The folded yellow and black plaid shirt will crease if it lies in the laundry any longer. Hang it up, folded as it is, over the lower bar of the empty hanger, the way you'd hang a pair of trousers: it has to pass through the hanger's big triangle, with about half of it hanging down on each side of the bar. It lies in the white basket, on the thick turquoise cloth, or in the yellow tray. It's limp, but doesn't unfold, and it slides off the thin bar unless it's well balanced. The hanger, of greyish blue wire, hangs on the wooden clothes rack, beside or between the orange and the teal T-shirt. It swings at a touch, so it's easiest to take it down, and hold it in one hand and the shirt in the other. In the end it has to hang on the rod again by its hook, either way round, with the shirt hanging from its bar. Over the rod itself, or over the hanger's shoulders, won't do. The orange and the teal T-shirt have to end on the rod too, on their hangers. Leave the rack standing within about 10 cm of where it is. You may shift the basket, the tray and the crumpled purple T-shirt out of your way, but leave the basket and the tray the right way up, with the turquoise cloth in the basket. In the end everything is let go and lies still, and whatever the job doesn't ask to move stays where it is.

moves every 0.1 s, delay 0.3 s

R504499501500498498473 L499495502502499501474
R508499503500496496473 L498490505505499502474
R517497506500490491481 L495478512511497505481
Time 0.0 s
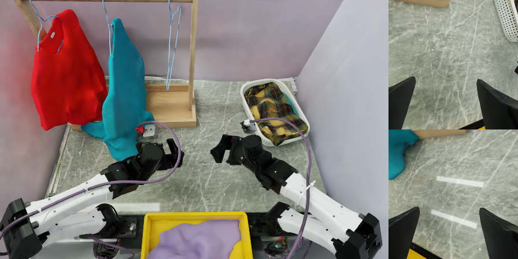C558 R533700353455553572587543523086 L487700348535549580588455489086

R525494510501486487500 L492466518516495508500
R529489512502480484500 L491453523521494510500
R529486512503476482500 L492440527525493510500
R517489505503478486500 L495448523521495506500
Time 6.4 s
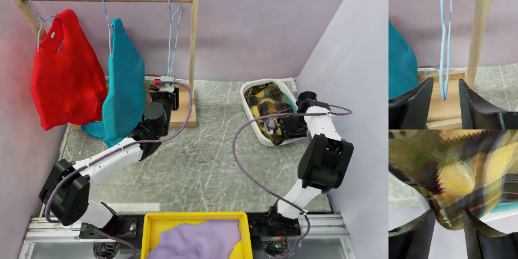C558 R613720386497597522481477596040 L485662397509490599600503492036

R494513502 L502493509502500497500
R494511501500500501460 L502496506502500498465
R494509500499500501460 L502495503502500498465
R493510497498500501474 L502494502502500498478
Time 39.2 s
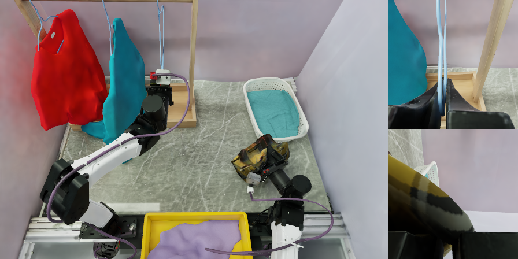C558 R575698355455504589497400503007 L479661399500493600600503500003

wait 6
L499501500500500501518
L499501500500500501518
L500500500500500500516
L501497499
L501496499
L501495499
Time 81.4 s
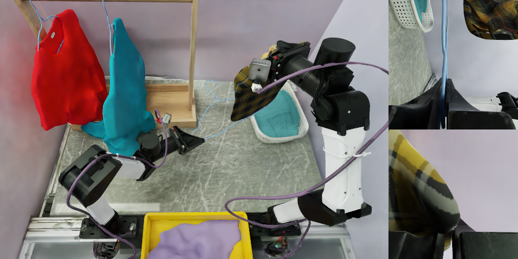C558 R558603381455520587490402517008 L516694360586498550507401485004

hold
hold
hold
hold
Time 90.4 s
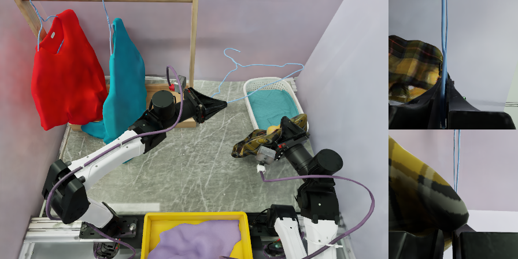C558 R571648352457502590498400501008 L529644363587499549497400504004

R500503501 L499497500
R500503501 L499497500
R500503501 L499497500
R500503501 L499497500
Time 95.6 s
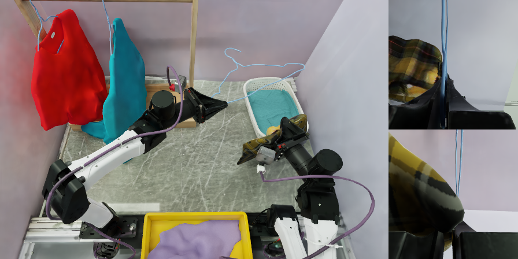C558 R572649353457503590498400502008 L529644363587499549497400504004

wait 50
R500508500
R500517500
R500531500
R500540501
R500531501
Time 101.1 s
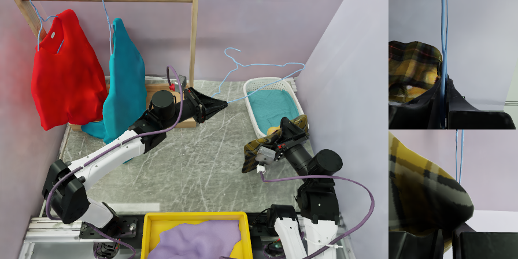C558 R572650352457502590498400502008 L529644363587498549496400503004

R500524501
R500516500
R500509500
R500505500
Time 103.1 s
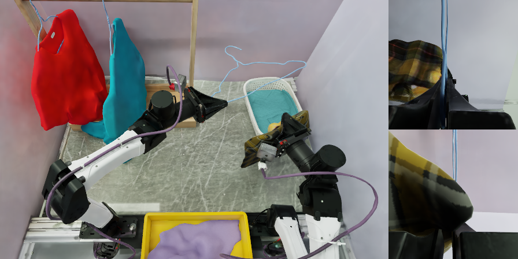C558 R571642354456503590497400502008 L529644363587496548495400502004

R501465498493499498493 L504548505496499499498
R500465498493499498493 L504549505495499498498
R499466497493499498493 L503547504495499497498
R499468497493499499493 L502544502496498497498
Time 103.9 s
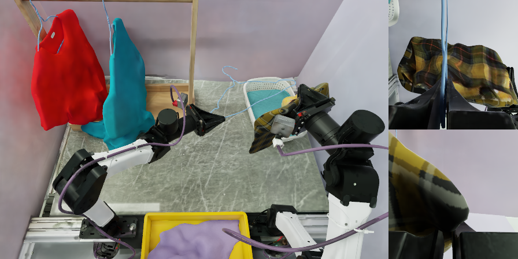C558 R572612355456507590494400505008 L531669365587499549495400507004

R495495509492500499493 L501543499496498496498
R496500507492501499493 L499532497497498496498
R497500509495502499493 L501530493495499496498
R496502512496503499493 L502524490494499495498
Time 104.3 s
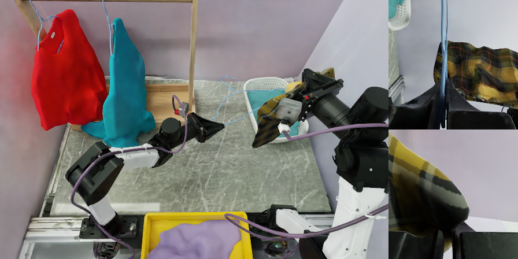C558 R569604359453512588493401509008 L533682367587499550493401509004

R492502520496502499493 L505520485492499493498
R491499526496503499493 L507522481490499494498
R492497530497504499493 L506518481489499495498
R493497528498504499493 L503513484490498495498
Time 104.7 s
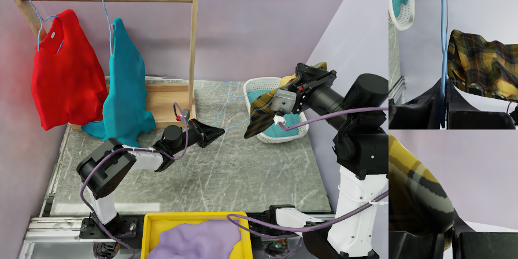C558 R565604364452516586491401513008 L535689364586497550489401512004

R497497518499504500493 L499511490492497496498
R498494513500504500493 L497513494493497498498
R498490510501503501493 L497515496493498499498
R497488509 L497516496494498500498
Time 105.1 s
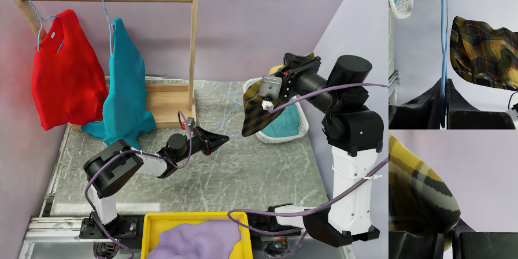C558 R561606373453520586489402517008 L538689359587496550485403517004

R500492507 L497516496494499500498
R500495507 L496516496495499501498
R500493505 L495516496495499501498
R499490505 L495516497495499501498
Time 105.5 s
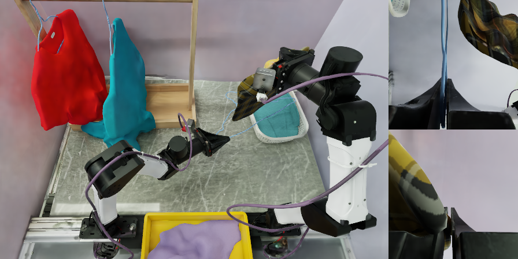C558 R559605377453521586488402517008 L539689359586495551483403519004

R499491505501501502493 L495516497495499501498
R499490505 L497514497496500501498
R499492505 L498508498
R500494502 L499502499
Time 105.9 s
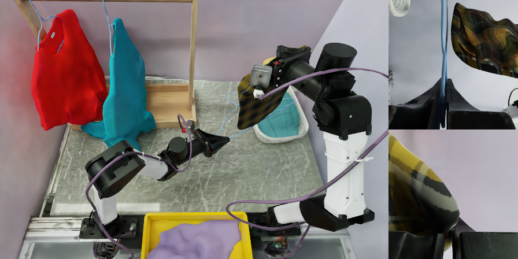C558 R558605379454521586488402518008 L538691359586496552483404521004

R501496500
R502495498
R503494497
R503494497
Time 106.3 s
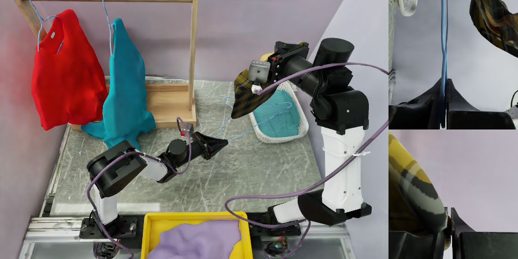C558 R558604382453521586488402517008 L537693358585497552483404523004

R503494497
R502496497
R502499498
R501502500
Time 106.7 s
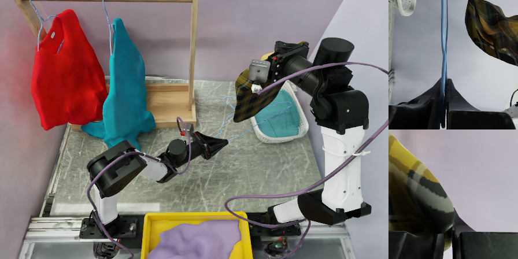C558 R558603381454520586489402516008 L537693358585497552483404523004

R500502500
R500502500
R500502500
hold
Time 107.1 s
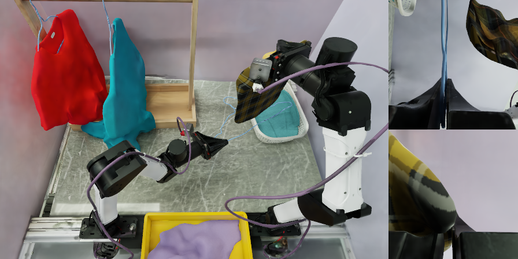C558 R558602381454519587490402516008 L537693358585497552483404523004

hold
hold
hold
hold
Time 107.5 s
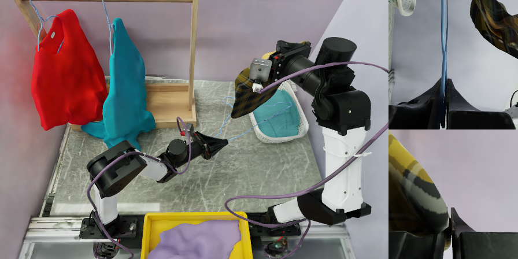C558 R558603381454520587490402517008 L537693358585497552483404523004

hold
hold
hold
hold
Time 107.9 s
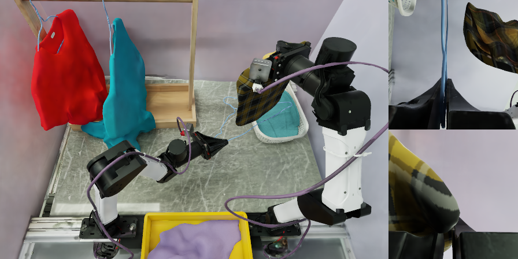C558 R558603381454520587490402517008 L537693358585497552483404523004

hold
hold
hold
hold
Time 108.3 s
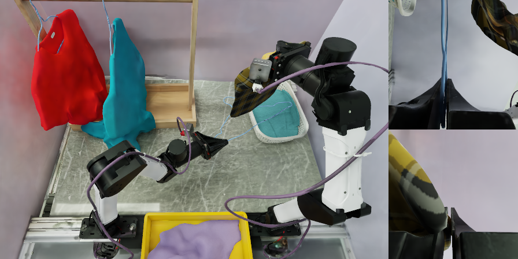C558 R558603381454520587490402517008 L537693358585497552483404523004

hold
hold
hold
hold
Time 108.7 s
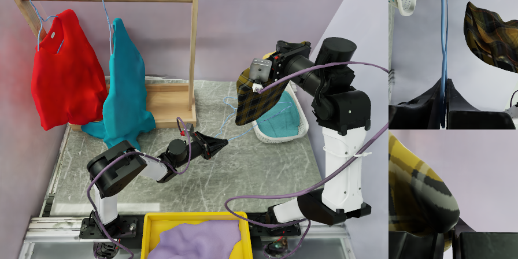C558 R558603381454520587490402517008 L537693358585497552483404523004

hold
hold
hold
hold
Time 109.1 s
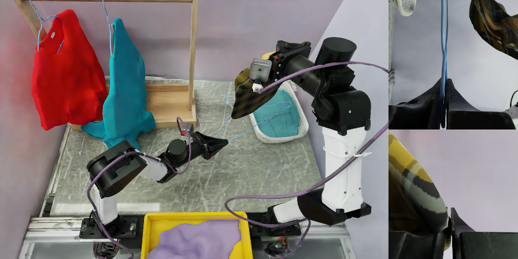C558 R558603381454520587490402517008 L537693358585497552483404523004

hold
hold
hold
hold
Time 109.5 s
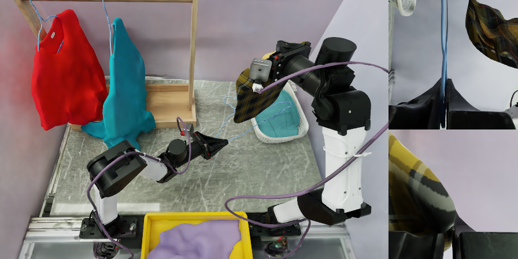C558 R558603381454520587490402517008 L537693358585497552483404523004

hold
hold
hold
hold
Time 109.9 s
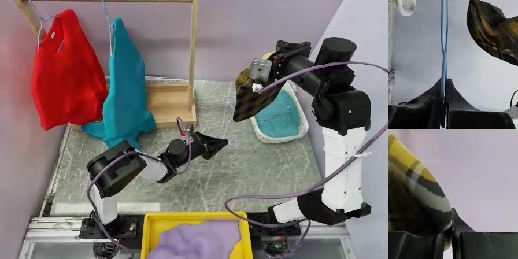C558 R558603381454520587490402517008 L537693358585497552483404523004

hold
hold
hold
hold
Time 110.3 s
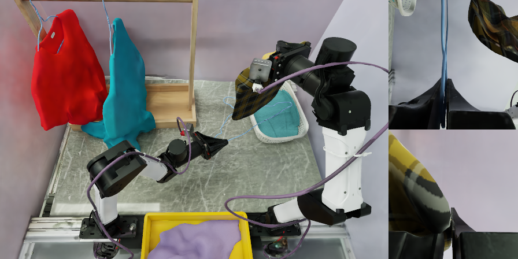C558 R558603381454520587490402517008 L537693358585497552483404523004

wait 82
L501494499498500499498
L502489497497500499498
L503478496495500497498
L504466494494500496498
L503460497495500495498
L502459502496499496498
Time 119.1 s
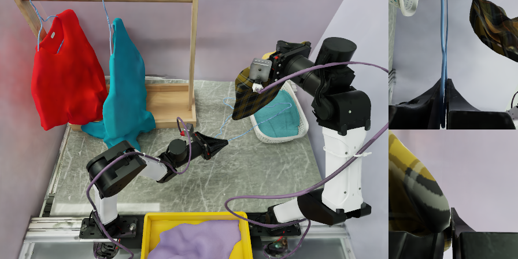C558 R558603381454520587490402517008 L537693358586499552484404524004

L499463510497499497498
L497469515497499499498
L496467515500500501498
R500501500 L495462515503500502498
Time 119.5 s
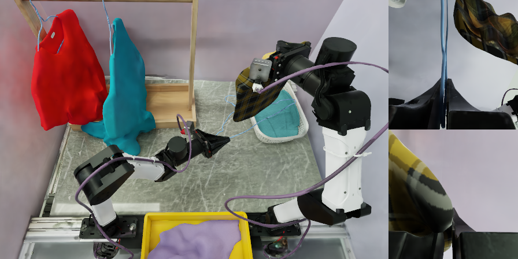C558 R558603381454520587490402517008 L537682356586497552481405526004

R500513500 L496453508509501505498
R500524500499500499493 L497446501514502508498
R500524500 L498458498512502507498
R500525500 L497463497512502509498
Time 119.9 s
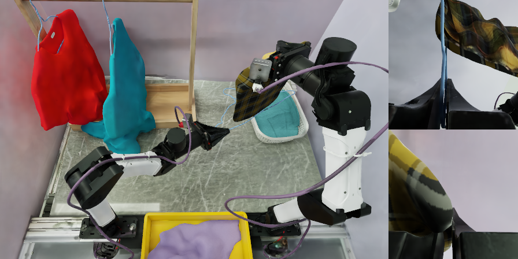C558 R558603381454520587490402517008 L536674361584498554482405525004

R500528502 L497471498512502510498
R500534502 L498474499512501511498
R505526494 L496473499511501508498
R509512489503501500493 L496475499508501505498
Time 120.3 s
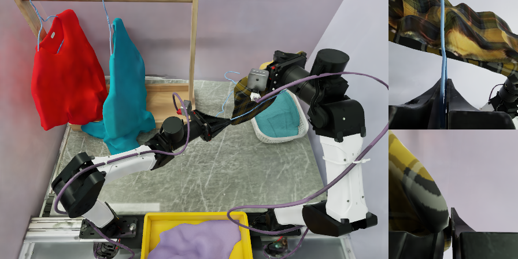C558 R558614379455522586489403520008 L535662360585497552488402514004

R511510486 L496476500507501502498
R511511487 L496475501506501500498
R508513493 L496475501506501499498
R505515496 L496475501505501498498
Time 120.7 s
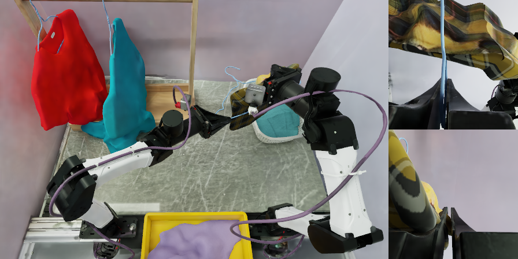C558 R560620375455521587490402518008 L535659359586502552497400508004

R503515498497499499493 L496476501505501497498
R504515498497499499493 L496475501505501497498
R505514497497500499493 L496474501505500496498
R505514497497500499493 L496473501505500496498
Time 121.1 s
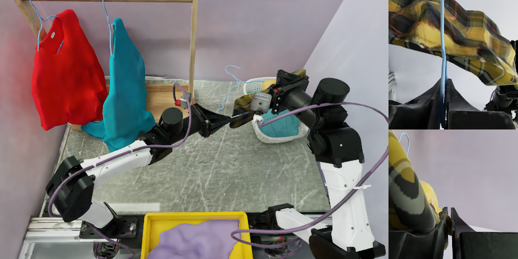C558 R563620371455519588490402516008 L534659359586503551500400507004

R504514497497499499493 L496473502505500496498
R503514499496499499493 L496473502505500496498
R502514502496499499493 L496474502505500496498
R500514504495499499493 L496475502505499496498
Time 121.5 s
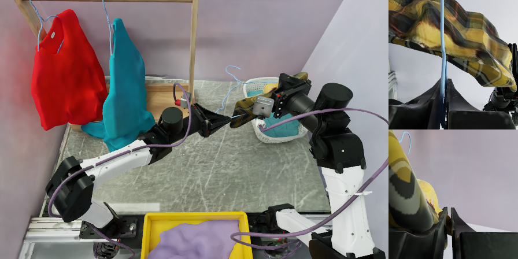C558 R564621369456518588490402515008 L534658359586504550500400507004

R500515505495500499493 L496477502504499496498
R500516506494500499493 L497480500504500496498
R501517506494500499493 L498482499503500496498
R501517506494500499493 L499484498503500496498
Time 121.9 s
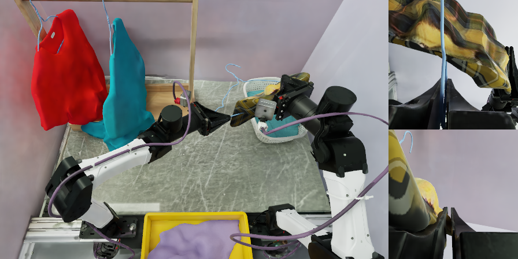C558 R564620367455516588490401513008 L534657360586503550500400506004

R501517506494500499493 L499486497503501496498
R500516506494501499493 L499486497503501496498
R500514505495501499493 L499486497503501496498
R500512504495501499493 L499486497503501496498
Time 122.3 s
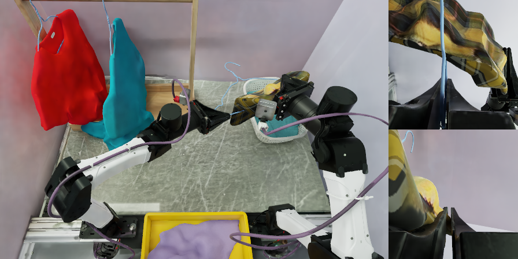C558 R564620368454517587490401514008 L533656361586504551501400506004

R500511502495501500493 L499486497503501496498
R500509501496500500493 L499486497503501496497
R501507500497501500493 L500486498503501496497
R501507499497501500493 L500487498503500496497
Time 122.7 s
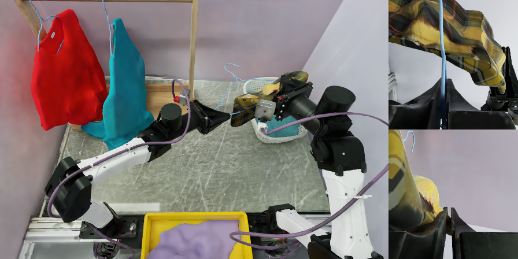C558 R564621368454517587490402514008 L533656361586504551501400506004

R500507500497500500493 L500488498503500496497
R502507500497501500493 L499488499503500496497
R502507500497501500493 L499488499503500496497
R500506499 L499488499503500496497
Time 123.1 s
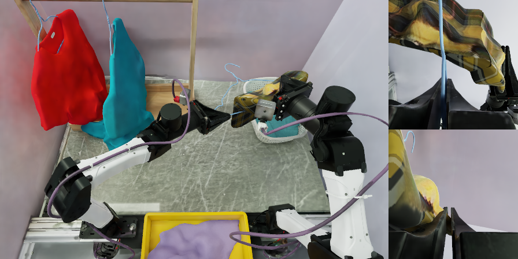C558 R564621368454517587490402514008 L533656360586503550500400506004

R500506500 L499489499503500496497
R501506500 L500489499503500496497
R501505500 L499489499503500496497
R501505500 L499489499503500496497
R500504500 L500489499503500496497
R501503500 L499489499503500496497
R500503500 L499489499503500497497
R500502500 L499489499503500496497
R500502500 L500489499503500496497
R500502500 L500489499503500497497
L499489499503500497497
L499489500503500497497
R502506495 L498487500503500496497
R505510491 L498486500503500497497
R509520482501500501493 L497483501503501496497
R512527475502500502493 L495477502504501495497
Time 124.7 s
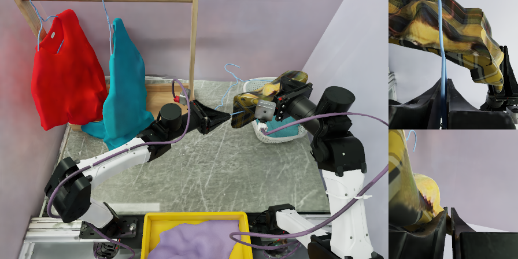C558 R565622368455519587489402515008 L533656360586503550500400506004

R510522478 L495473504505500494497
R507524480503499502493 L494465504506500493497
R502525484505497502493 L496462500507502492497
R496516488507494502493 L500477496504504495497
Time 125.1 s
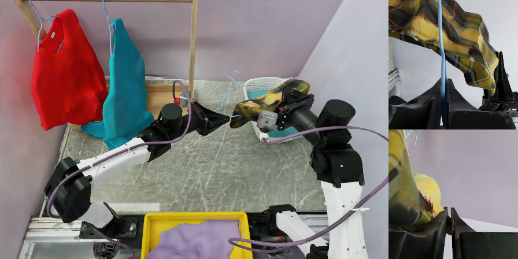C558 R570630360459517589491402515008 L532658361586508550504401509004

R496500484516494502493 L504508499498504503497
R496486482523495502493 L506535513491500510497
R494475486526494502493 L512562522485499517497
R491453492529493500493 L517580526481499521497
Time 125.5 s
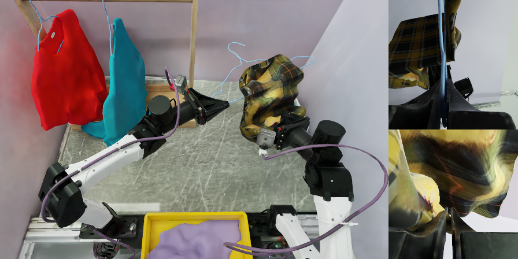C558 R573652358461531587495405531008 L528631356586479546482402490004

R489434497530492499493 L520588526479499522498
R489433501529493498493 L521589525479499522498
R491434501529494497492 L520589526479499523497
R491435501528494497492 L521589526479499523498
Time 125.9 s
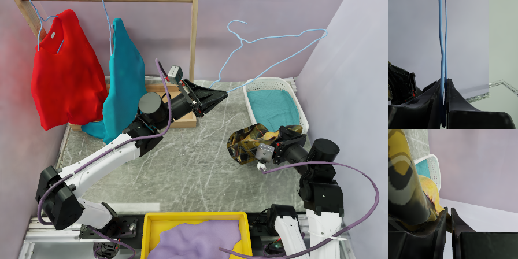C558 R574661353461530587499405532008 L526624356585473545477404485004

R493436501528495497492 L520589525479499523498
R493439500526495497492 L519586523480499522498
R494443499525495496492 L515574517482499519498
R496459498524497497492 L508552510487499515498
